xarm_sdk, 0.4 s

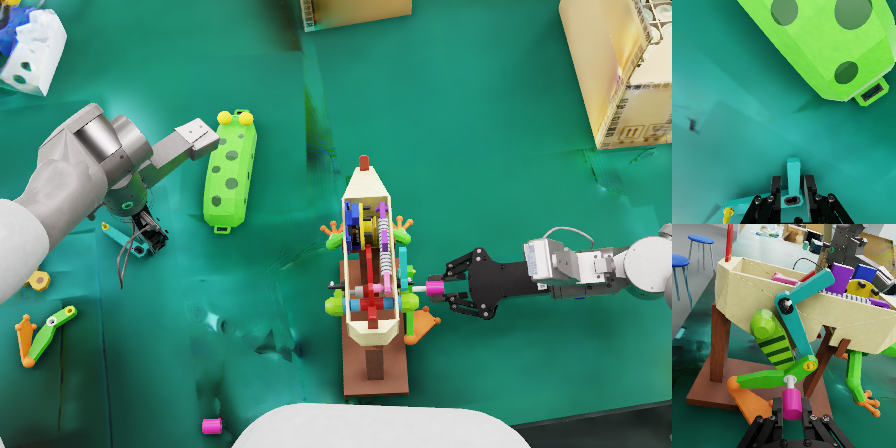R 412 -98 82, 6 97 -25, 97 0 23, 17. L 545 306 16, 8 7 -99, -72 -69 -10, 22. Camera 7 -6 1010, 48 3 -88, -4 -100 -6
right.set_servo_cartesian([411.7, -97.8, 82.4, 136.7, -70.2, 131.7])
right.set_gripper_position(203)
left.set_servo_cartesian([544.9, 305.9, 16.4, -174.2, -0.3, -46.3])
left.set_gripper_position(263)

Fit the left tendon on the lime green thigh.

right.set_servo_cartesian([411.7, -97.6, 82.5, 136.8, -70.2, 131.7])
right.set_gripper_position(2)
left.set_servo_cartesian([545.4, 305.6, 11.8, -174.0, -0.3, -46.2])
left.set_gripper_position(0)
